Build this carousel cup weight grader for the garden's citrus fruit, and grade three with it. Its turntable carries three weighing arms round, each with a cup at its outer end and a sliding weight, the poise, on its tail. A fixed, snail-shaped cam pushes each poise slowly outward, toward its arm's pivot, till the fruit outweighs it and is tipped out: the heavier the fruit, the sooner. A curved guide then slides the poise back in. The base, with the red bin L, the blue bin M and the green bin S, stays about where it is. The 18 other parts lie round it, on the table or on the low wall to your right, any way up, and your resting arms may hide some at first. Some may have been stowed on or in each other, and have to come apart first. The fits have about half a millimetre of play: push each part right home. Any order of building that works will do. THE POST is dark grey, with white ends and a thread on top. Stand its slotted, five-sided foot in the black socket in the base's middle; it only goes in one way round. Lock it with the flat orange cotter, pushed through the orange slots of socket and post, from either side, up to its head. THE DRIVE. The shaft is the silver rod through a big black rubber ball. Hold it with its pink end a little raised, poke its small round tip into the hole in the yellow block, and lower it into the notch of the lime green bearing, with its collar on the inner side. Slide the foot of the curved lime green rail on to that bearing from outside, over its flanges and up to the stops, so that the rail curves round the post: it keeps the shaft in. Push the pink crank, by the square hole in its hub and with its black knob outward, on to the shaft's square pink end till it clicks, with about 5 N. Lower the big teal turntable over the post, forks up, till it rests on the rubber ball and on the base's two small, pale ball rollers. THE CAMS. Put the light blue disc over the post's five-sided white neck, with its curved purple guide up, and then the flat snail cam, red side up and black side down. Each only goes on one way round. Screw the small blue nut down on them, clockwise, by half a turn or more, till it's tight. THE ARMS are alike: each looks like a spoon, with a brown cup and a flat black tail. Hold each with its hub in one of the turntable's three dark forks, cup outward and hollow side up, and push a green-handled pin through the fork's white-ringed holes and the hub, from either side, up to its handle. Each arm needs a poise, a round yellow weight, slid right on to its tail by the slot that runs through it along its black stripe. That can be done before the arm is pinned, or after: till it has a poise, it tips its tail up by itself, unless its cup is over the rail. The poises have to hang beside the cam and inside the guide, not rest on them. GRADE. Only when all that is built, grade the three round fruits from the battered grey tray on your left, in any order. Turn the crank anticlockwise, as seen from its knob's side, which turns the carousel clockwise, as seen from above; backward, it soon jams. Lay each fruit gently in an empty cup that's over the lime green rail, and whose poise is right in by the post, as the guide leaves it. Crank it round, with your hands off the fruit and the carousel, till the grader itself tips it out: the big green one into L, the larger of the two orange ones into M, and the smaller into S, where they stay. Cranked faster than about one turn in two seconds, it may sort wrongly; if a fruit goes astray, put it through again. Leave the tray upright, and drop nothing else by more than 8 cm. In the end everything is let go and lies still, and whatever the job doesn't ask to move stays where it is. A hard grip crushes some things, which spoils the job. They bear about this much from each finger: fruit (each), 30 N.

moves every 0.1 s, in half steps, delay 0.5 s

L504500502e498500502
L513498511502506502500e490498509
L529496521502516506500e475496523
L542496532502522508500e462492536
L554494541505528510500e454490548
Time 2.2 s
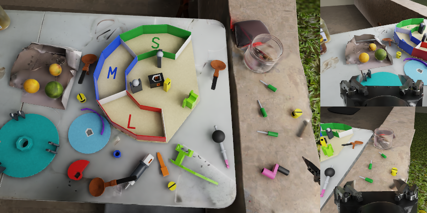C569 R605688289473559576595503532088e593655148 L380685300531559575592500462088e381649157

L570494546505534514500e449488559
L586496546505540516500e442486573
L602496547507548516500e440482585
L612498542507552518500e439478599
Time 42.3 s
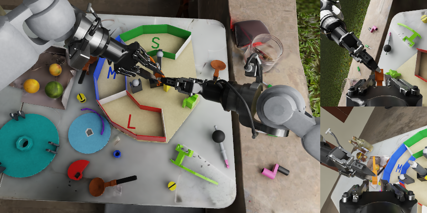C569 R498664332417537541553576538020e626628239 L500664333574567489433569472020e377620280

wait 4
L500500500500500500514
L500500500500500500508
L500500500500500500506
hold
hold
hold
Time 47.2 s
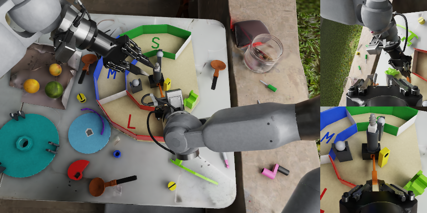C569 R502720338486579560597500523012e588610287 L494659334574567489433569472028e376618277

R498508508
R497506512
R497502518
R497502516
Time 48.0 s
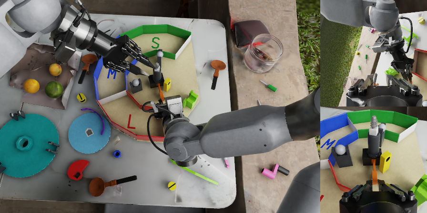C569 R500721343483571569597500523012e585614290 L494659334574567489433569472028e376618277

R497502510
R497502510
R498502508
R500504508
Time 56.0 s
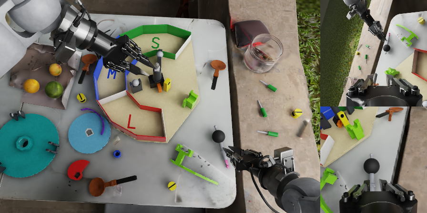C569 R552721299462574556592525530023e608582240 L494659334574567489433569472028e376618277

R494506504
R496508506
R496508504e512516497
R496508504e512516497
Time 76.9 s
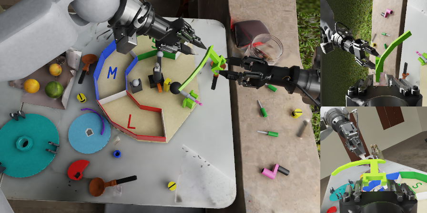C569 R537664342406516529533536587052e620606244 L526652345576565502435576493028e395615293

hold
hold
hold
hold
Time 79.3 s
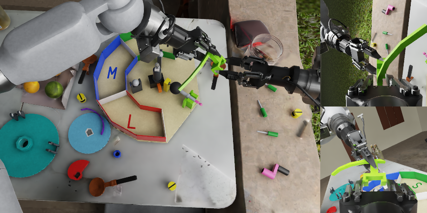C569 R537664342406516529533536587052e620606244 L537660345576565501435576493028e402620298

L500502500500500500484
L500500500500500500489
L500500500500500500489
L500500500500500500489
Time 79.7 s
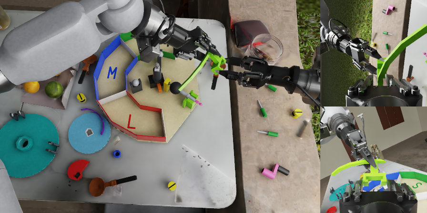C569 R537664342406516529533536587052e620606244 L537660345576565502435576493022e402620298

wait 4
R498500498500500500514
R500500498500500500508
R500500500500500500506
hold
hold
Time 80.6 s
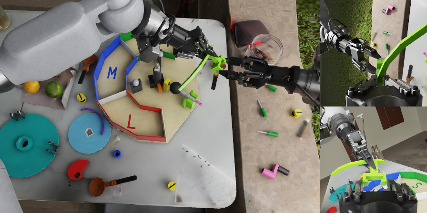C569 R537664342406516530533536587052e620606244 L537660345576565502435576493012e402620298

hold
R506500498
R510498497
R514498497
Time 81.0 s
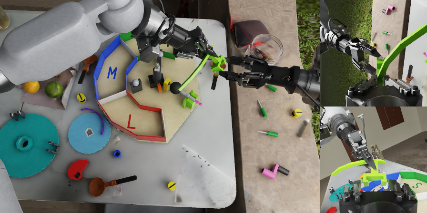C569 R537664342406516529533536587060e621606243 L537660345576565502435576493012e402620298

R514498497
R514498497
R512498499
R510498499
R510498499
R510498499
R512498499
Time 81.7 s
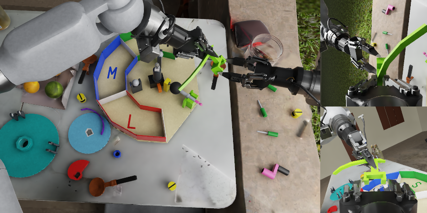C569 R539664341406516529533536587060e621607242 L537660345576565502435576493012e402620298

R512498497
R512498499
R510498499
R510498499
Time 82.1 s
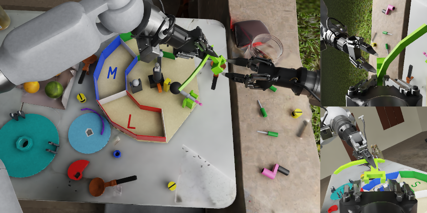C569 R541663341406516529533536587060e622607241 L537660345576565502435576493012e402620298

R510498499
R506500498
R504500500
hold
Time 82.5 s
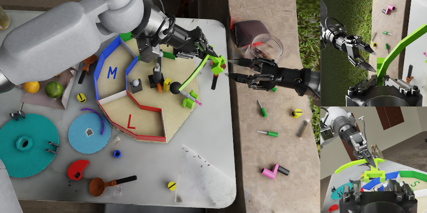C569 R543663340406516529533536587060e622607240 L537660345576565502435576493012e402620298

hold
L502512496504502504490e502500502
L503544484511506515490e512496505
L504584468521514529490e526492509
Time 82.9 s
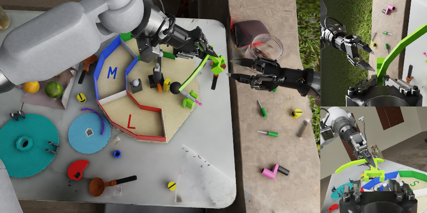C569 R544663340406516529533536587060e622608239 L537660345576565502435576493012e402620298

L502616458528520541490e539488514
L498626456536524546490e549484517
L490624457544528548490e551482517
L486610461546532546490e555482515
L490590465546534542490e555482513
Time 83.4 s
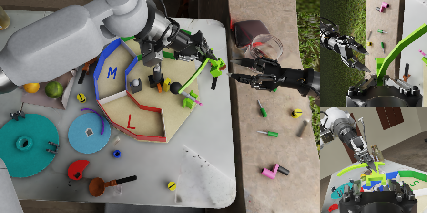C569 R545663340406516530533536587060e622608239 L537666344571571504429571500012e404619298

L491570474544532536490e554484511
L495552476539528528490e546486506
L497534482529522519490e534488504
L499520486517516513490e522492501
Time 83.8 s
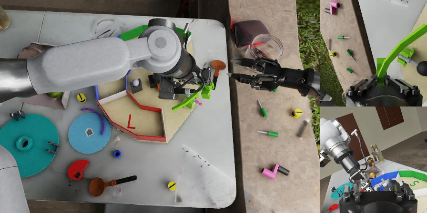C569 R545663340406516530533536587060e622608239 L535690338546587518413540530012e413616301

L498508496506506506490e510496501
hold
hold
hold
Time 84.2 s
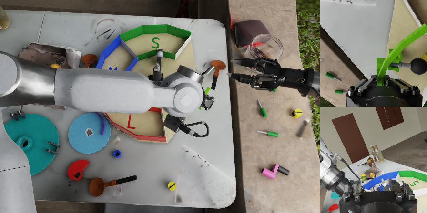C569 R545663340406516530533536587060e622608239 L534703334531587537417506555012e423614303

hold
L498504502
L496506504
L496506502
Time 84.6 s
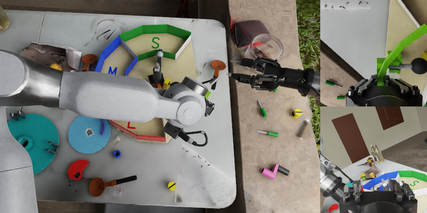C569 R545663340406516530533536587060e622608239 L534705333529587540419500559012e425613304

L496508502500500498490e488522503
L496510504e484526503
L498506500
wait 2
L496500504
L492500506
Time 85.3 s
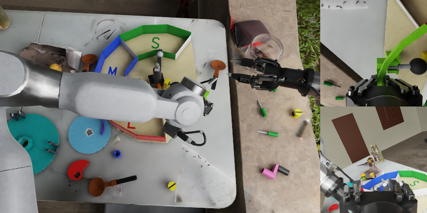C569 R545663340406516530533536587060e622608239 L533706333529587540419500559012e424614304

L492500506
L494500504
L492500506e486518501
L492502506e484520501
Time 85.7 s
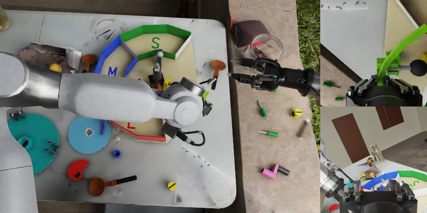C569 R545663340406516530533536587060e622608239 L533707334530587540419500559012e423616304

L494502504
L492500504
L492500504
L492500504
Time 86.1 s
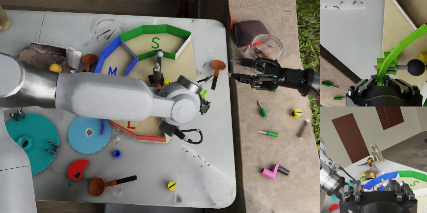C569 R545663340406516530533536587060e622608239 L532707335530587540419500559012e422616304

L492502506
L492502506
L490502507
L490502505e486512499
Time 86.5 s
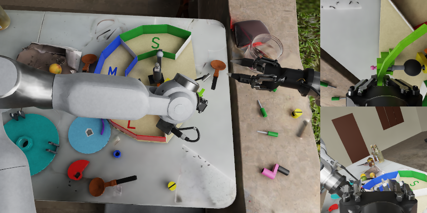C569 R545663340406516530533536587060e622608239 L530707336530587540419501559012e420618304

L490502507e486514499
L494500504
L496500502
L496500502
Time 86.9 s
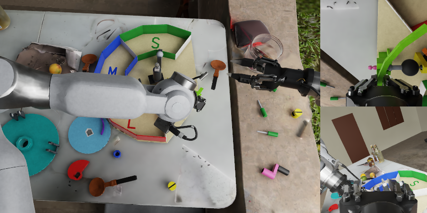C569 R545663340406516530533536587060e622608239 L529707337530587540419501559012e418619303

L496500502
L496500502
L496500502
L496500502
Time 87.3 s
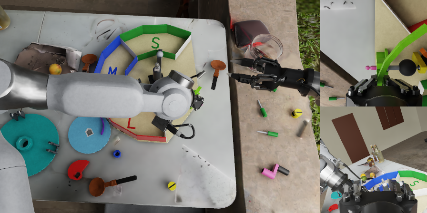C569 R545663340406516530533536587060e622608239 L528707338530587540419501559012e416620303

L496502502
L496502502
L496500502500500500516
L496500502500500500516
L498500502500500500513
L502502498
L502502498
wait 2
L495478488
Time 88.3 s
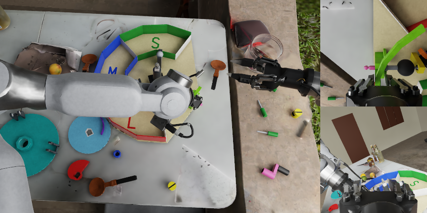C569 R545663340406516530533536587060e622608239 L527707338530587540419501559025e416620303

L489454475
L495424486
L500412498
L502406506
L502406506
L502440508
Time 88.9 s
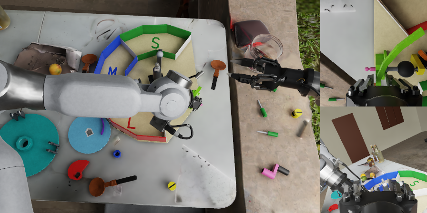C569 R545663340406516530533536587060e622608239 L526706337530587539419501559027e415620303

L504474508
L500496502e500490496
hold
hold
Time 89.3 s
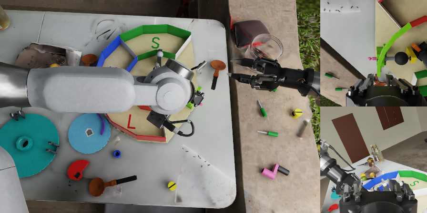C569 R545663340406516530533536587060e622608239 L525689334530587539420501560027e413611300

hold
hold
R496510494498498496500e498496500
R491536480495496486500e494484500
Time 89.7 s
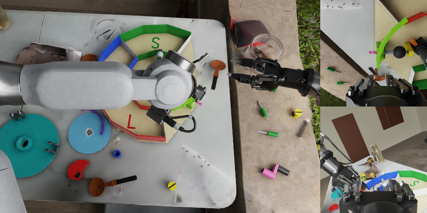C569 R545663340406516530533536587060e622608239 L525684335530587540420501559027e413607299

R484572459489494473500e490468499
R487602435486490461500e484456497
R502622414484488451500e478444493
R527628397485490445500e473434485
R554624383485490441500e469428476
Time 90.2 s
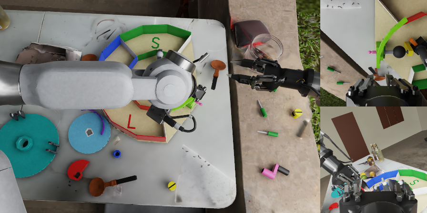C569 R545665339406519529534536587060e622607239 L525684335530587540419501559027e413607299

R580614374487490439500e466426466
R599594373489492441500e464428458
R604572375493494446500e462434450
R600550385496496452500e463440446
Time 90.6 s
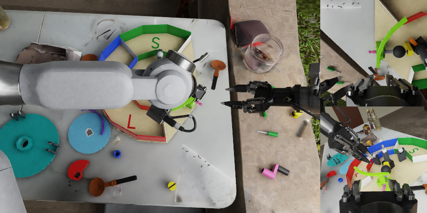C569 R546687325415549520539532586060e619597238 L525684335530587540419501559027e413607299

R587534396496498460500e467450446
R571520411498498470500e472462453
R549510434501498478500e478472461
R526504461501500488500e485484475
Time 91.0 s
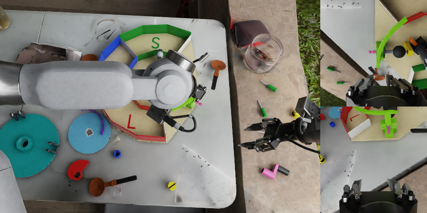C569 R565710301445583511546520586060e612583231 L525684335530587540419501559027e413607299

R507502482e494494492
R502500496
hold
hold
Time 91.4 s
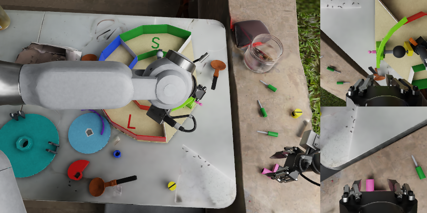C569 R583717282470595509548508587060e606574221 L525684335530587540419501559027e413607299

hold
R498504500500498500474
R494508500500498500474
R494510500502500500482
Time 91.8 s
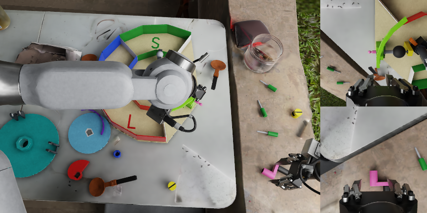C569 R585717278473596509549506587060e604572219 L525684335530587540419501559027e413607299

R494510500
R494508498
R496508498
R496508500
R494510500
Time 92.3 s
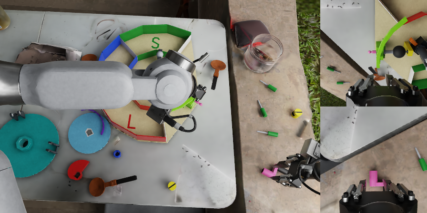C569 R585718278473596509548505587036e605573219 L525684335530587540419501559027e413607299

R494510500
R494510498
R496510500
R496510500
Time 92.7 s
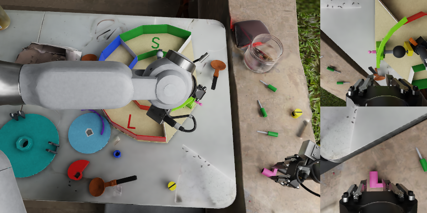C569 R585720278473596509549505587034e605573219 L525684335530587540419501559027e413607299

R496510500
R498508500
R498504500
hold
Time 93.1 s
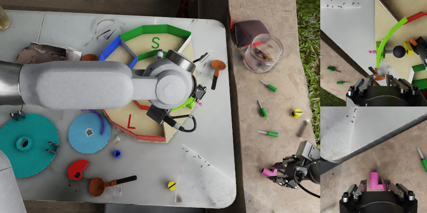C569 R584721278473596509549505587034e606575220 L525684335530587540419501559027e413607299

hold
hold
R500502500500500502467
R500502500500500502467
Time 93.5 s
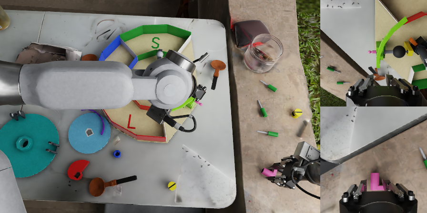C569 R583723278473596509549505587034e607576221 L525684335530587540419501559027e413607299

R502500500500500500478
R500500500500500500482
R500500500500500500482
R500500500500500500482
hold
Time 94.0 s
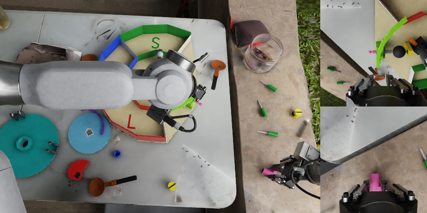C569 R583723279472596509548505587021e608576221 L525684335530587540419501559027e413607299

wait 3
R500466500
R500434500
R500418504
R498420502
R498418504
R498418504
R498452504
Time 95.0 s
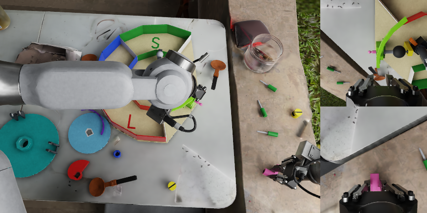C569 R583721278472596509549506587020e606575220 L525684335530587540419501559027e413607299

R500484506
hold
hold
L490502505500498502500e496498498
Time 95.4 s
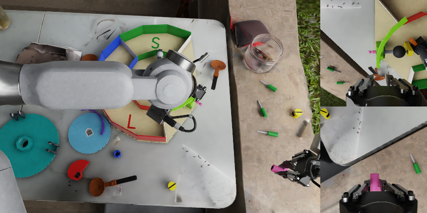C569 R583702278472596508549506587020e595565211 L525684335530587540419501559027e413607299

L465508518500492504500e486490491
L428514536498482508500e473478483
L387516552497474512500e461468472
L353516565497466516500e450462461
L320514567495458516500e442458451
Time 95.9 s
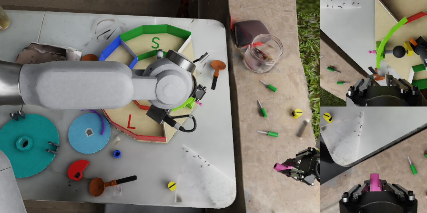C569 R583699278473596509548506587020e592563209 L525684335530587540419501559027e412606298

L293510562493450514500e435456441
L269506550491444512500e429456430
L256504532492440510500e428460420
L249502509490436505500e426468414
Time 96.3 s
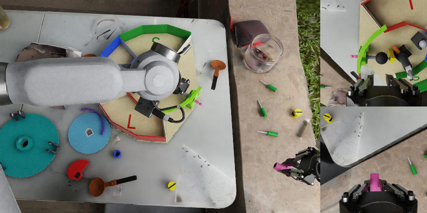C569 R583698278472596509548506587020e592563208 L509687342519589541412497548027e407602294

L255506482486432501500e425476408
L268512456486430495500e427488404
L289520433485432489500e427498400
L314532412483434483500e431510400
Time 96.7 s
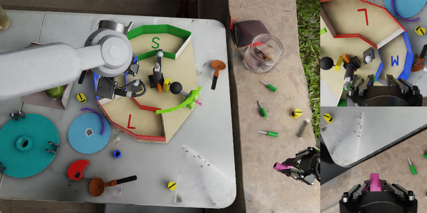C569 R583698279472596509548506587020e592563208 L467689353496592538401490514027e394593282

L347542402483438479500e437520405
L379550396481442475500e442530411
L413556395481448473500e450538419
L441560401483452473500e455544430
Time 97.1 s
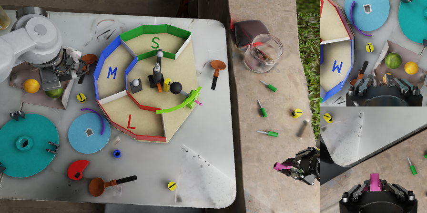C569 R583698279472596509548506587020e592563208 L424691349483595525404490473027e381589266

L469560408483458471500e463546440
L488556421483466473500e470546450
L499548436485472477500e476544463
L509538450489478479500e481536471
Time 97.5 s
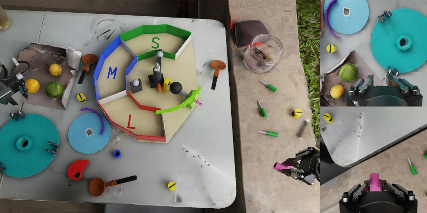C569 R583698279472596509548506587020e592563208 L391700327494600503428498431027e367594245

L510528464493486486500e487526479
L505516478494492492500e493518488
L504506492e496508496
L500502500
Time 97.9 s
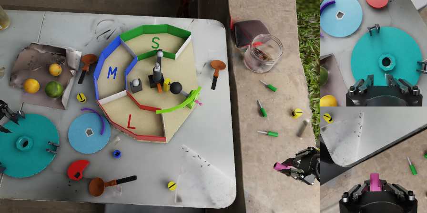C569 R583698279472596509548506587020e592563208 L385712309514599492450500414027e360602233

hold
hold
hold
hold
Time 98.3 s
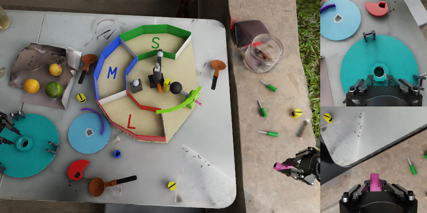C569 R583698279472596509548506587020e592563208 L386717303523597489458499409027e357607230

R500500508e498498506
R496498534506502496490e493494520
R489498566512504491490e486488539
R477500591515506489490e479484559
R461506606517506489490e474484581
R448512616519504487490e469488595
R432520615517504487490e467494604
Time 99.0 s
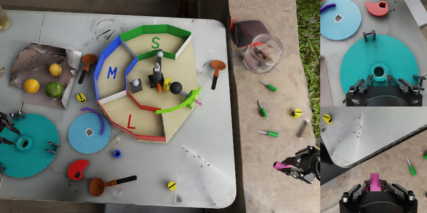C569 R583698281473596511549504587020e592562210 L386717303524597489458499409027e357607230

R415530604514504491490e464502610
R403538589512502493490e464512612
R398546569510502493490e464520608
R395552549506502494490e467528600
